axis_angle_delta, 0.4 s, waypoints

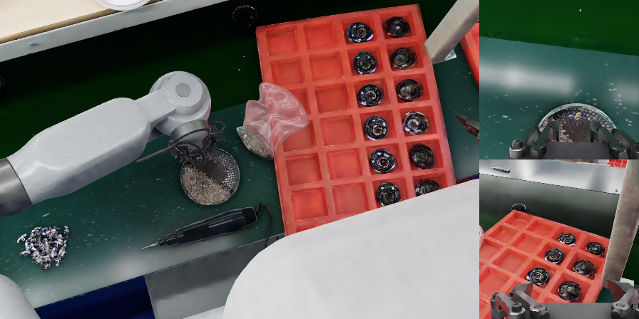R 287 -465 194, 74 28 -61, 35 -94 0, 89. L 376 30 40, 0 0 -100, 12 -99 0, 31. Camera 104 25 1084, 22 -7 -97, -29 -96 0

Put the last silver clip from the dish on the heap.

left position: 0.0 -0.6 -0.3; rotation: -0.49 0.86 0.14 0.1; gripper: 3.2
